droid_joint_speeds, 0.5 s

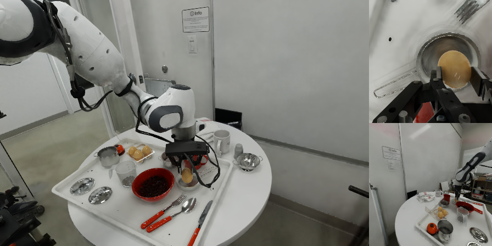R joints -2 52 -13 -94 17 143 -55, 642 -151 70, -3 1 -100, -52 85 3, 38. Camera 149 -517 598, 72 52 -46, 54 -84 -9

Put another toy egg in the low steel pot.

[0.00, 0.00, 0.00, 0.00, 0.00, 0.01, 0.00, 0.37]
